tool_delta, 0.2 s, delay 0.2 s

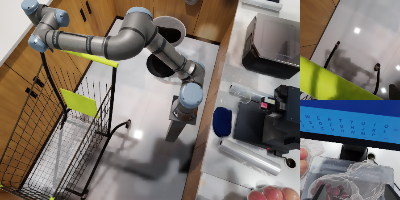R 413 637 -395, 47 88 -11, -22 0 -98, 87. L -536 896 712, 0 100 0, 98 0 18, 88. Camera 1048, 0 92 40, 100 0 0

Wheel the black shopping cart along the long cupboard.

L495494500500500500500
